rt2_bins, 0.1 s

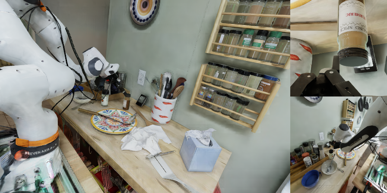R 522 228 128, 65 -22 -73, 31 95 -2, 57. Camera -86 -517 503, 69 62 -37, 71 -68 18

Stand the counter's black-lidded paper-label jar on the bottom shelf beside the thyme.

0 121 134 131 129 131 131 89
